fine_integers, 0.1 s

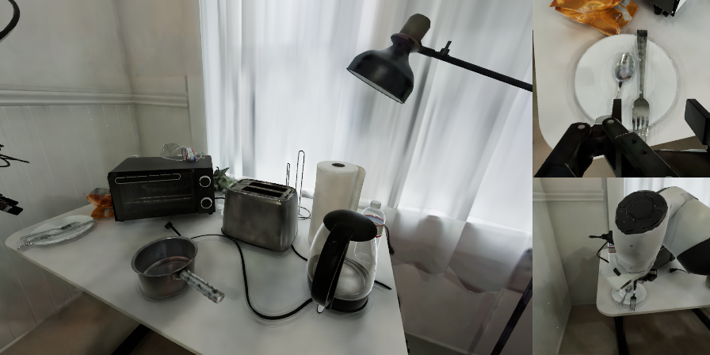R 328 560 140, 63 -16 -76, -26 -97 -1, 58. Camera 47 -302 460, 89 31 -34, 34 -94 4
32753,56045,13993,28528,-3775,10507,5796

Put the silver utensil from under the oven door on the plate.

32947,55813,14198,28277,-3789,10613,5840
